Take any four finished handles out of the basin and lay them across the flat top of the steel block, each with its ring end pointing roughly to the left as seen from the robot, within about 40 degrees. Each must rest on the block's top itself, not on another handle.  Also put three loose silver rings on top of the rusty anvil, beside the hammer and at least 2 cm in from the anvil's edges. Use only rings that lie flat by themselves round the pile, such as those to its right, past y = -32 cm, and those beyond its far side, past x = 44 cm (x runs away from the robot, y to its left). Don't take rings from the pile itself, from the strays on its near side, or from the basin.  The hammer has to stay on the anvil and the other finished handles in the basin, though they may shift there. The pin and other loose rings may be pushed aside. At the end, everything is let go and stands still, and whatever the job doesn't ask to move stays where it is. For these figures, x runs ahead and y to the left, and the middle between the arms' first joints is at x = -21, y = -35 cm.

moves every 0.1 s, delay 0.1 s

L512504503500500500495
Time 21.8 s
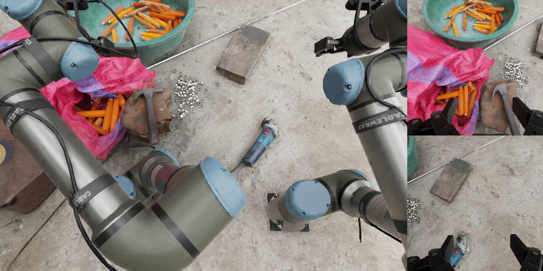C562 R592637392500587550600501498087 L416639396501588547600500499088

L523507506499500500495
L541523510496499500487
L550537512493498500491
L558549513491497499483
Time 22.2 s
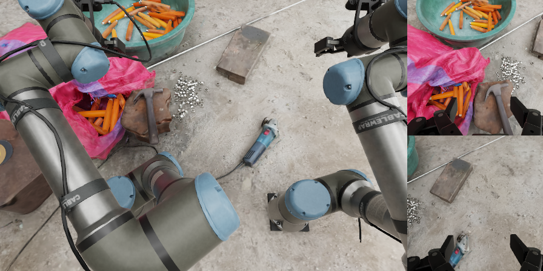C562 R592637392500587550600501498087 L426644398501589545600500499079

L557550513491497499490
L557551513490497499482
L558552514490497500490
L558551514490496500481
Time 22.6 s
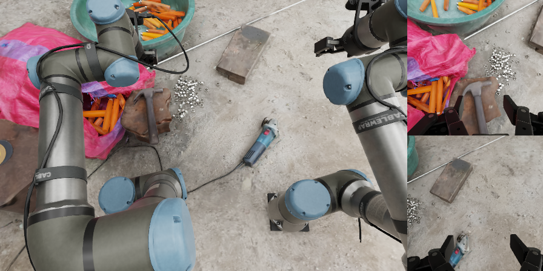C562 R592637392500587550600501498087 L447662403500594534600499503060

L558552513490496500490
L558551513490497499481
L558550514490497499490
L558549514492497499490
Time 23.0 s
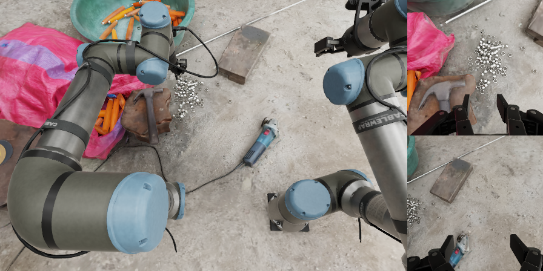C562 R592637392500587550600501498087 L468682408499598521600499508042

L558550514493498500500
L559550514495498500500
L559550515495498500500
L558550514495498500500
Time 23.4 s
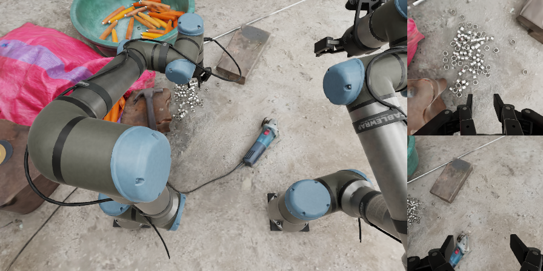C562 R592637392500587550600501498087 L490700413499599512599499511036

L558550514494499500500
L559550514494499499500
L560550514494498499500
L555547513495498499500
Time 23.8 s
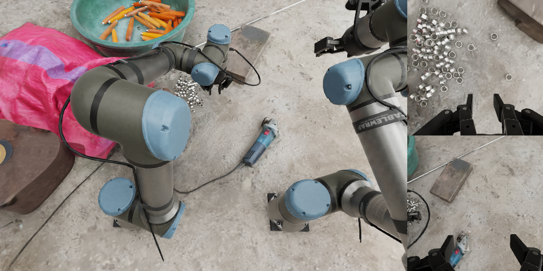C562 R592637392500587550600501498087 L511719418500600505599500513036

L550543512496498500500
L531532508
L516523504
L504510501
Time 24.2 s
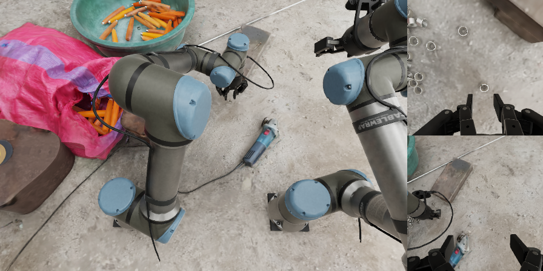C562 R592637392500587550600501498087 L526733422500600500599500515036

L502505499
hold
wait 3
L501507503
L501514505
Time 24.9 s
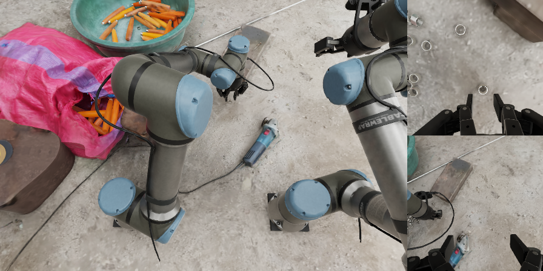C562 R592637392500587550600501498087 L527735422500600500599500515036

L500519504
L500518503
L499513501
L499509501
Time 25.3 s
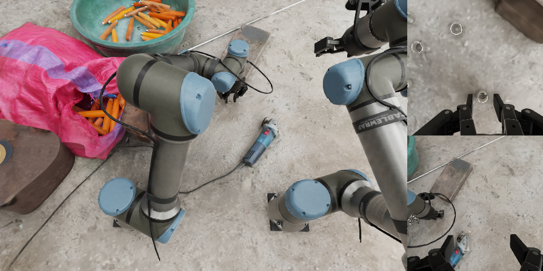C562 R592637392500587550600501498087 L527742424500600500599500515036

L499504500499500500491
L499502500499500500491
L499500500500500500464
L499499501500500500473
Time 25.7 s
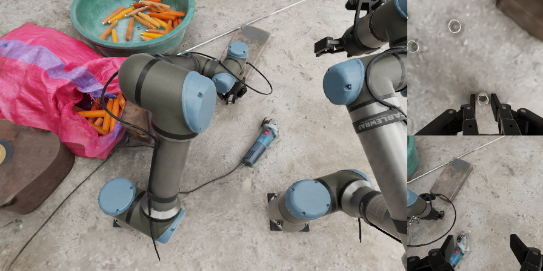C562 R592637392500587550600501498087 L527742423500600500599500515027

L499499501500500500474
L499499501500500500484
L500499501501500500484
L500499501500500500484
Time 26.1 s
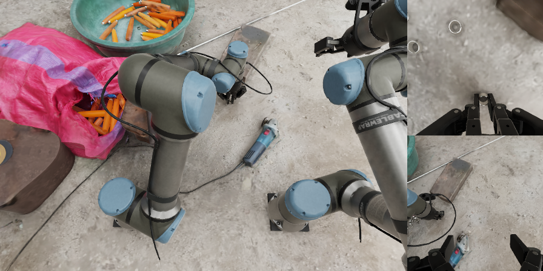C562 R592637392500587550600501498087 L527742423500600500599500515017

hold
hold
hold
hold
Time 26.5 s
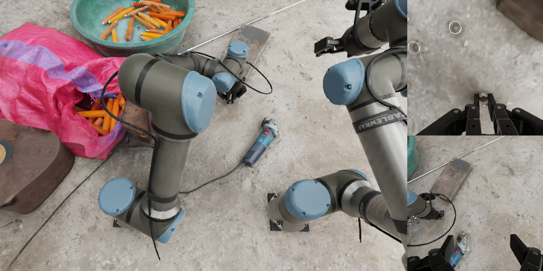C562 R592637392500587550600501498087 L527742424500600500599500515017

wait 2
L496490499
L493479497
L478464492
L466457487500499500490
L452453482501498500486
